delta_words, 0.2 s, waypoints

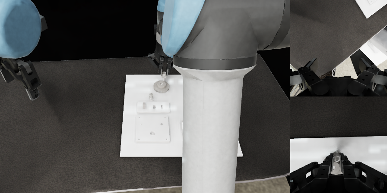R 74 650 769, 0 99 11, 100 1 -3, 14. L -279 406 424, -2 100 1, 80 2 -60, 85. Camera 717, 0 72 70, 100 0 0

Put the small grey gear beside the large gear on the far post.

R down 3 near 1 tipaway 0 close 14 L right 0
